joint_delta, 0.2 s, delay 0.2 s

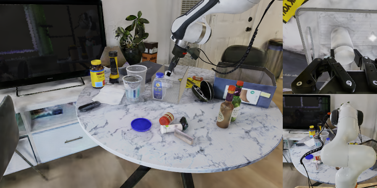R joints -14 59 2 -69 20 143 -58, 798 -148 96, 27 16 -95, -49 87 0, 46. Camera 152 596 460, 69 -56 -46, -63 -77 1

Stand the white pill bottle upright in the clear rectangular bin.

R500504500507500500499460
